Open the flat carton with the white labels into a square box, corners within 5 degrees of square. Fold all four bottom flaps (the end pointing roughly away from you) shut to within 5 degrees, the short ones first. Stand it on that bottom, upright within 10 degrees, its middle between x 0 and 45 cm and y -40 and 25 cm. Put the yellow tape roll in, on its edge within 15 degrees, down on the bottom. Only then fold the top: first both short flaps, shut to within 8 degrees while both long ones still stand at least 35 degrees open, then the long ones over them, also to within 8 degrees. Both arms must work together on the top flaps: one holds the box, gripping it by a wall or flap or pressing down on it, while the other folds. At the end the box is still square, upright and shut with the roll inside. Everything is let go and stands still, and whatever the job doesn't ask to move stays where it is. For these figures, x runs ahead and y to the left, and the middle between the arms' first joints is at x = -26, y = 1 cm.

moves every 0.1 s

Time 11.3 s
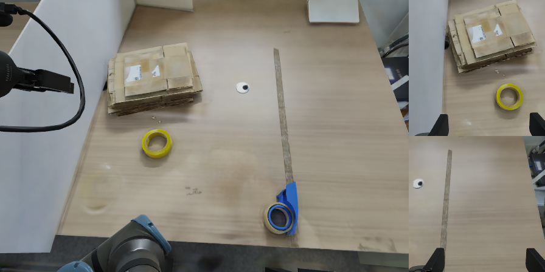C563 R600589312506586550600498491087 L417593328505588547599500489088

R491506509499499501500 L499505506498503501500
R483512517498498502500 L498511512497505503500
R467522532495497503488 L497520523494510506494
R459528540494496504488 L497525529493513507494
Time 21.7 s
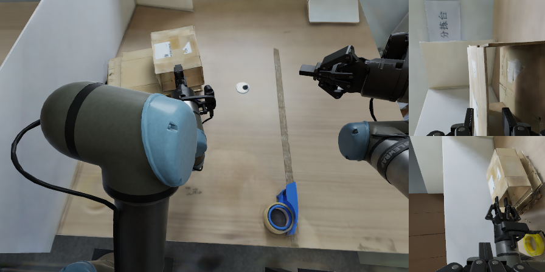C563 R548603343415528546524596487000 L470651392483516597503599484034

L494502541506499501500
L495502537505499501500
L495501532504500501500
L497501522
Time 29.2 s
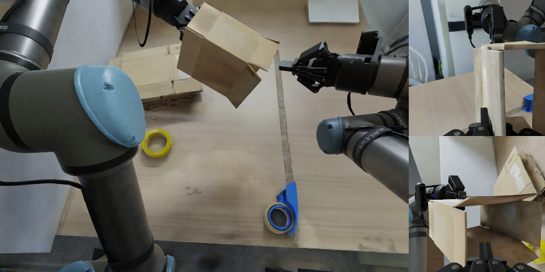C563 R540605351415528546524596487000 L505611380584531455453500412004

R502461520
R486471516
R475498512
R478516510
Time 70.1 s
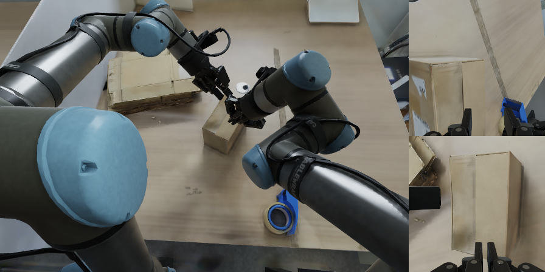C563 R514654340463591521579542455015 L508650361561571464562429466039

R525469476500500500526 L467466509
R524471477500500500514 L468467508
R518478482500500500517 L476475506
R512484487500500500506 L483482504
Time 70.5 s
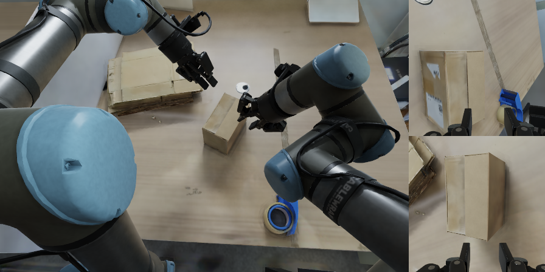C563 R521644333463591521579542455037 L497640364561571465562429466039

R506494494 L493491502
R503498497 L497494501
L500497501
L500497501
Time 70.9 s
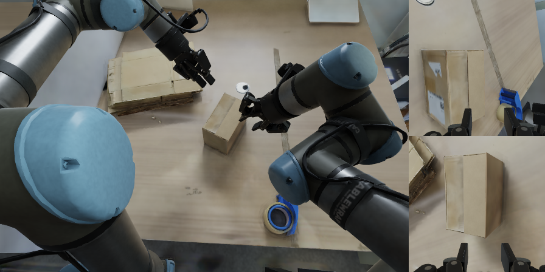C563 R522643332463591521579542455040 L496639364561571465562429465039

L500498500
hold
hold
hold
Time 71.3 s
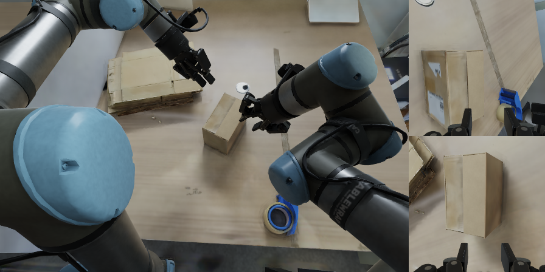C563 R522643331463591521579542455040 L496638364561571465562430465039

hold
hold
hold
hold
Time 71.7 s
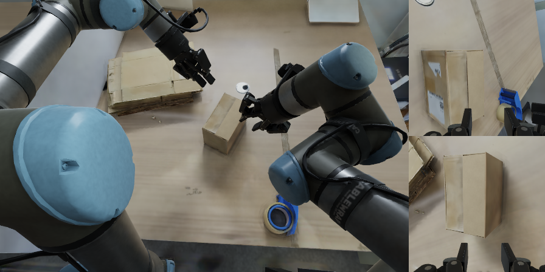C563 R522643331463591521579542455040 L496639364561571465562430465039

hold
hold
hold
hold
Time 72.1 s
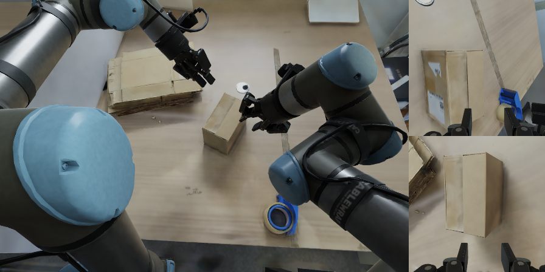C563 R522643331463591521579542455040 L496639364561571465562430465039

hold
hold
hold
hold
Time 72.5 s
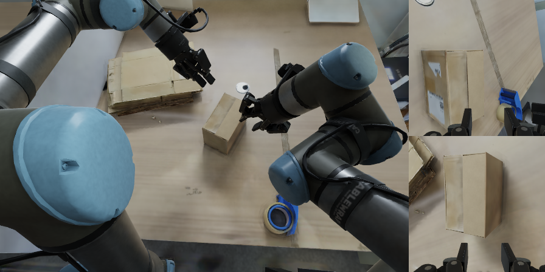C563 R522643331463591521579542455040 L496639364561571465562430465039

done
